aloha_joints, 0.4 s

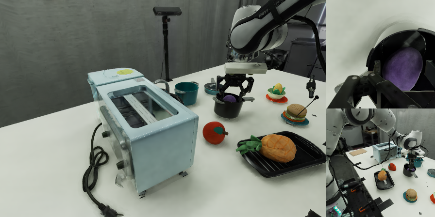R joints -2 34 -5 -99 5 132 37, 661 -68 77, -2 2 -100, 71 70 -1, 66. Camera 283 560 445, 70 -50 -52, -59 -81 -2
[-0.031, 0.590, -0.086, -1.726, 0.080, 2.301, 0.647, 0.79]

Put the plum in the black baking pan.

[-0.016, 0.629, -0.098, -1.724, 0.077, 2.365, 0.681, 0.79]
